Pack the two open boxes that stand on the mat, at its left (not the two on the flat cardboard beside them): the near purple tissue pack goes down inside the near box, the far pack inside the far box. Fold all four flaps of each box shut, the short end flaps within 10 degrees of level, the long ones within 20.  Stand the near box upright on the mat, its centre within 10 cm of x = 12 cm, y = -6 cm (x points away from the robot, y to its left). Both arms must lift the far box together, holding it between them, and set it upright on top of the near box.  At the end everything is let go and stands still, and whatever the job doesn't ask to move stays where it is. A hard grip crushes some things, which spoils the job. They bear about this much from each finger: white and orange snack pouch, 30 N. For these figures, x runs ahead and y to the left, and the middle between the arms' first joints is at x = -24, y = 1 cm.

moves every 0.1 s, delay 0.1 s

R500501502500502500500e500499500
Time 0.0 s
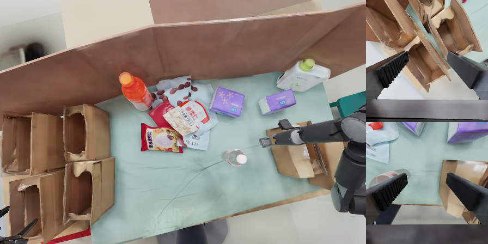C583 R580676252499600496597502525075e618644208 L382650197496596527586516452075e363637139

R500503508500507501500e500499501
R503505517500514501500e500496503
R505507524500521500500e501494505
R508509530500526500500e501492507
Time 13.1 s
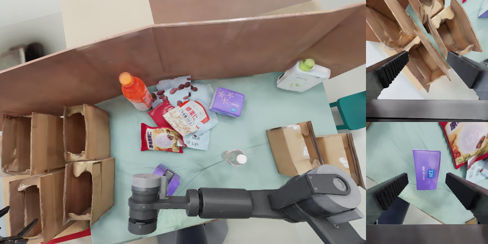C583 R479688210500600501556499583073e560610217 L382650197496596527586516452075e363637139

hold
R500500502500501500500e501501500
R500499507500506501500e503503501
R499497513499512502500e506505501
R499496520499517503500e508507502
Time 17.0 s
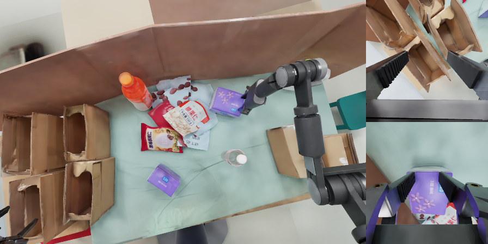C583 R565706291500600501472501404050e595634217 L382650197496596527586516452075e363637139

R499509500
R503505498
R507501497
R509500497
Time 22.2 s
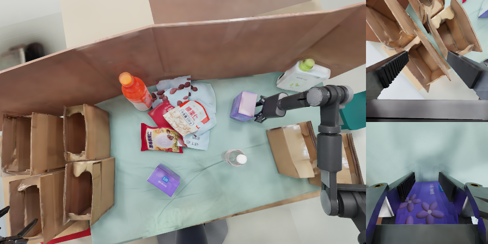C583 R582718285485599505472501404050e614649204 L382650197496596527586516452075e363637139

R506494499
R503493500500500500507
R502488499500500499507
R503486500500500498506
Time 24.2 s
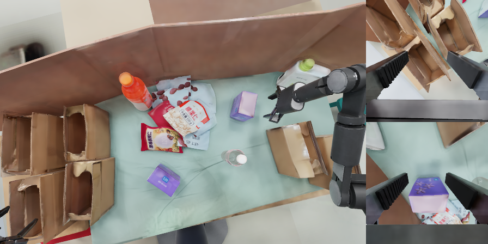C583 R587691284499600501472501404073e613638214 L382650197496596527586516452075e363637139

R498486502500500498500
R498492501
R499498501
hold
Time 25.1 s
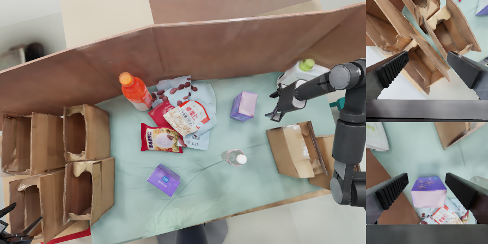C583 R586688285500600501472501404073e612636216 L389654201500597524579515441075e368638142

L568527525494530499500e534505524
L580532524494534500500e541505527
L589535521494537502500e547504528
L594537515494539503500e551501527
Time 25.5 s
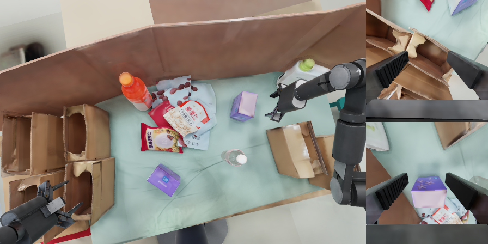C583 R586688285500600501472501404073e612636216 L421667211508599513540509409075e383640152

L596538508495540503500e553499525
L591536502496539504500e552498521
L584536497496537505500e552496518
L573533493498534505500e547495514
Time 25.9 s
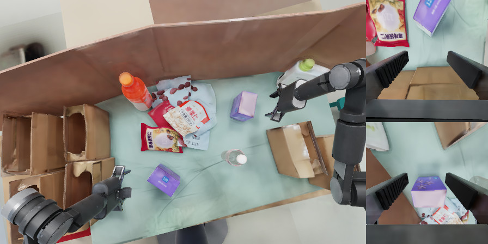C583 R586688285500600501472501404073e612636216 L458683213507600502482503402075e403639160

L561528491499529505500e541495510
L548522492499524505500e535494507
L534516494500518504500e526495505
L520509496500510502500e515497502
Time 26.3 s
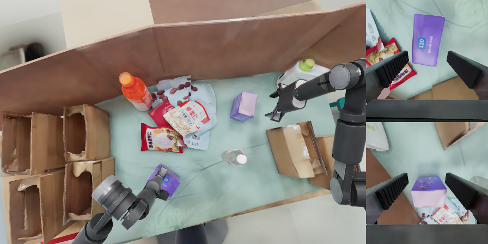C583 R586688285500600501472501404073e612636216 L479693210501600500447500415075e417637164

L508503498500503501500e506499501
hold
hold
hold
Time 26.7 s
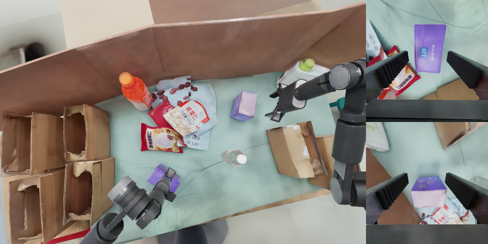C583 R586688285500600501472501404073e612636216 L481694210500600500445500417075e420637164

hold
L500506500
L500512500
L499513499
L499512499
L500511499
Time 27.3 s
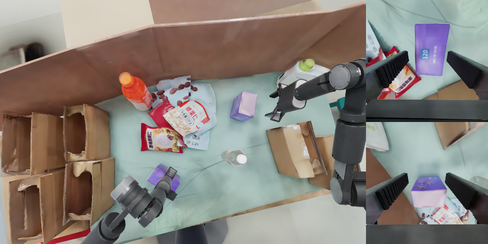C583 R586688285500600501472501404073e612636216 L481698210500600501444501417075e420638163

L500510499
L500509499
L500508499
L500507500
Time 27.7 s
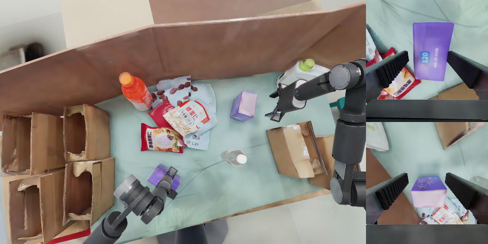C583 R586688285500600501472501404073e612636216 L482702210500600501444501417075e420640162

L499506500
L499503499500501500494
L500501499500501500494
L500501500500500500488
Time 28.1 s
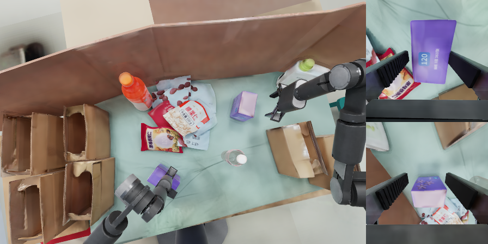C583 R586688285500600501472501404073e612636216 L481704210500600501444500417068e420640162

L500501500500500500488
L500500500500500500488
L500500500500500500488
L500500500500500500488
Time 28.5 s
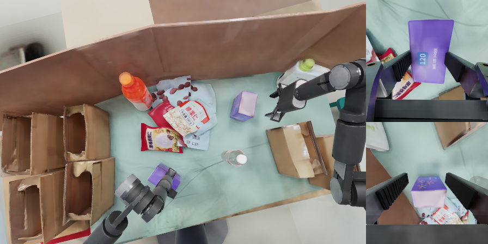C583 R586688285500600501472501404073e612636216 L481704210500600501444501417059e420640162

L500500500500500500494
L500500500500500500494
L500494500500500500494
L500488500500500500504
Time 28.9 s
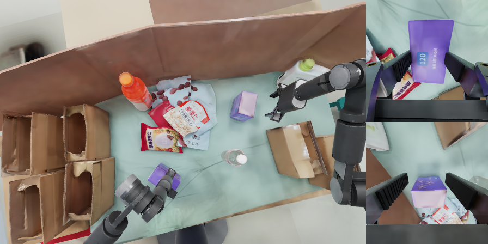C583 R586688285500600501472501404073e612636216 L481704210500600501444500417059e420640162

L500486501
L501487501
L500493501
L500498501
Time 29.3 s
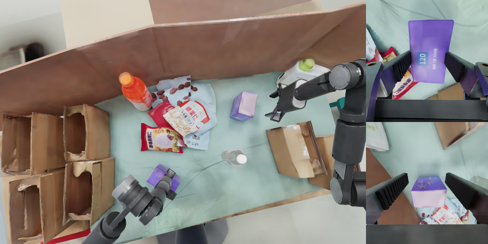C583 R586688285500600501472501404073e612636216 L481699210500600500444500417059e420639163

hold
hold
L495496500499501500500e497498501
L483487502497505499500e489494504
L468474505495509497500e479489507
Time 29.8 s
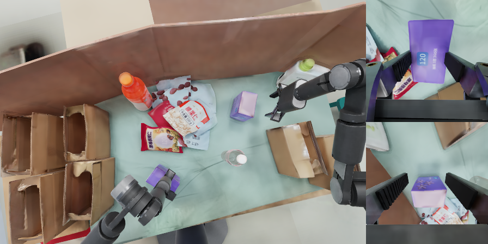C583 R586688285500600501472501404073e612636216 L479697209501600498440499420059e417637164

L456462507494512496500e471484510
L450453507495515494500e466480510
L448447505496516493500e464478509
L449446503497516492500e465477508
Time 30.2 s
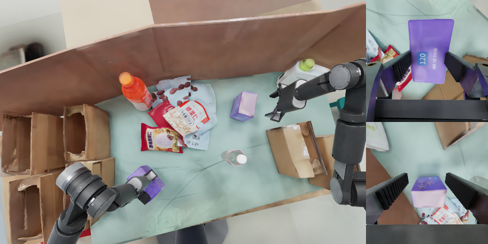C583 R586688285500600501472501404073e612636216 L459678210507599488422498437059e406631168

L456450501498515492500e469479506
L465460500500511493500e476483504
L479474500501507496500e485489502
L491490501e494495501
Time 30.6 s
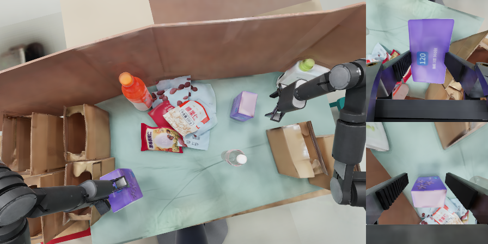C583 R586688285500600501472501404073e612636216 L444661210515598484412505452059e396624169

L497498501
hold
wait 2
L495496501500501500500e497497501
L481485502503506501500e489491501
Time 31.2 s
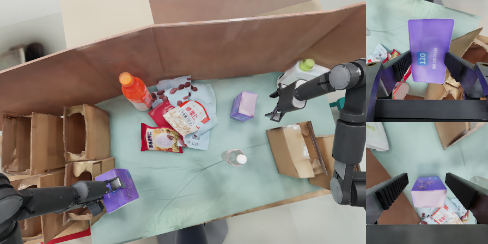C583 R586688285500600501472501404073e612636216 L444660210514598484411505454059e393622170

L463470504506512502500e478483501
L450459503508516503500e470475501
L443453501510518504500e465471499
L443452499509518505500e466470497
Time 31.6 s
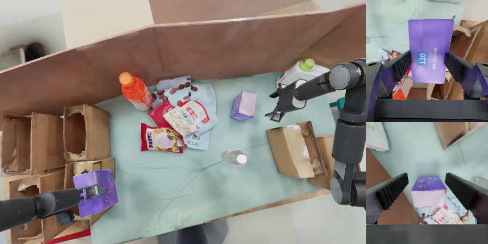C583 R586688285500600501472501404073e612636216 L425645211507599492403506478059e384614170

L448456496508516505500e470472496
L459464494506512504500e475478495
L475478496504506503500e485485497
L490491499e494494499
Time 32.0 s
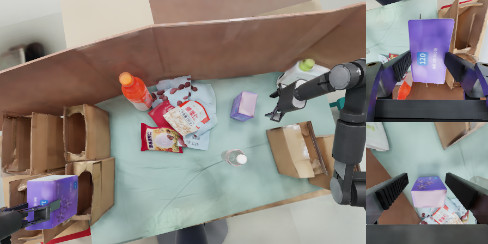C583 R586688285500600501472501404073e612636216 L408630209501600500400501497059e374606169

L498498500
hold
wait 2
L499506500
L500512500
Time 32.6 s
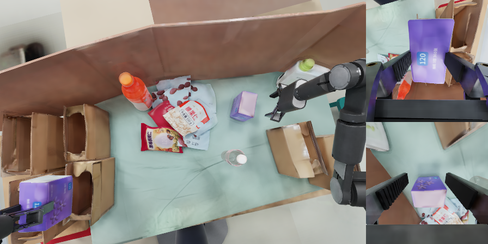C583 R586688285500600501472501404073e612636216 L407630209500600501400500498059e373605168

L500514499
L500515499
L499515499e491504494
L499515499e491503493
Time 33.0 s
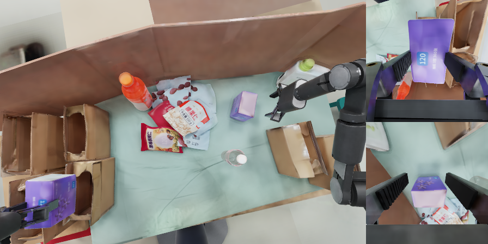C583 R586688285500600501472501404073e612636216 L408636209501600501400501498059e372608166

L497514499
L499512500
L500513500
L500514499
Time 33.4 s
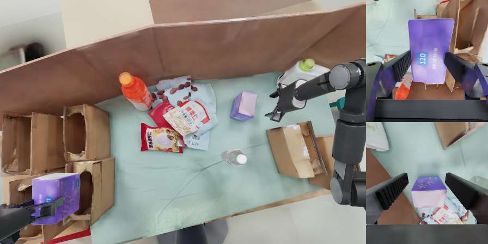C583 R586688285500600501472501404073e612636216 L407641209500600501400500498059e369611164

L500515499
L500515499
L500515499
L499515499e495505494
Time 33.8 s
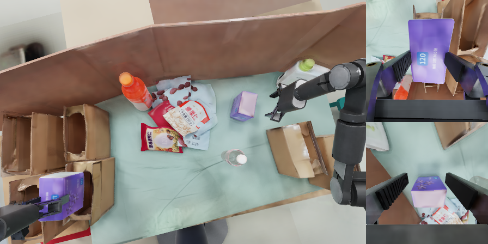C583 R586688285500600501472501404073e612636216 L407647209500600501400500498059e369614162

L499514499e495505494
L498512499
L500513499
L500514499
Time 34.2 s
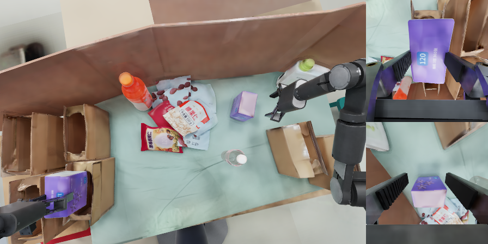C583 R586688285500600501472501404073e612636216 L407653209500600501400500497059e367617160

L500515499
L500515500
L499515499
L500515499
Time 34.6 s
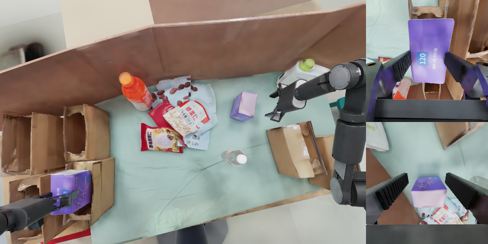C583 R586688285500600501472501404073e612636216 L407659209500600501400500498059e367620158

L500515499
L500512499
L499512499
L500514499
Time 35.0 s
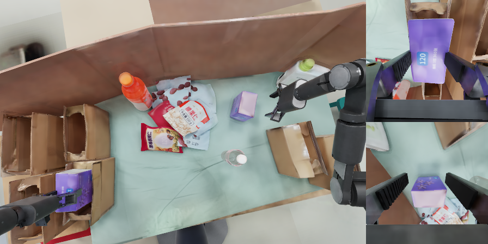C583 R586688285500600501472501404073e612636216 L407665209500600501400500497059e367624155

L500515498
L500515499
L499512499
L498501497
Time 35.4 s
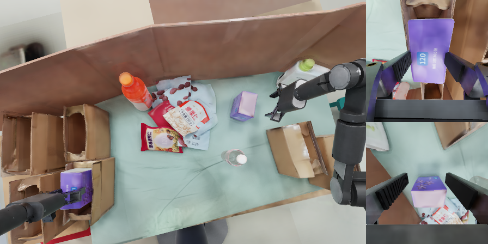C583 R586688285500600501472501404073e612636216 L407670209500600501400500498059e366626154

L497491495
L496487495
L496488497
L495492494
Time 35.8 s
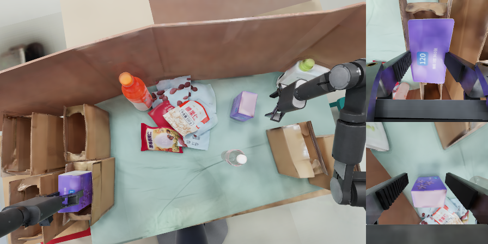C583 R586688285500600501472501404073e612636216 L406666207500600500400500498059e365625153

L493496491
L491497489
L491497489
L491498489
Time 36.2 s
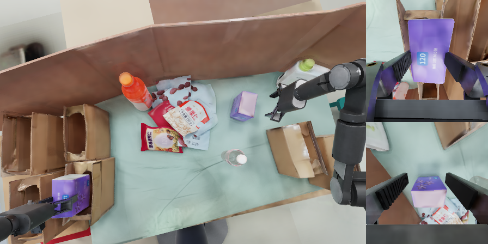C583 R586688285500600501472501404073e612636216 L403664203500600501400500498059e362625151

L491498489
L493498491
L502499494
L511501495
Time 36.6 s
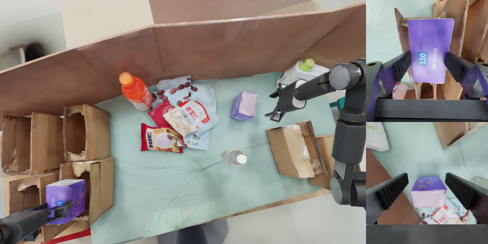C583 R586688285500600501472501404073e612636216 L400663199500600501400500497059e361626149

L514501495
L514501494
L514500494
L513500495
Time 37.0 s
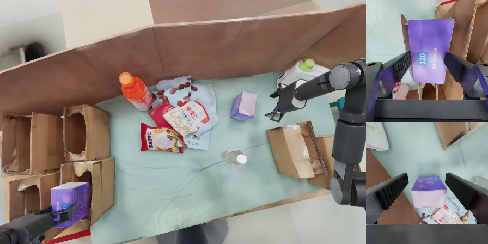C583 R586688285500600501472501404073e612636216 L405663196500600501400500497059e363627149

L513501495
L513501494
L514501495
L514501495
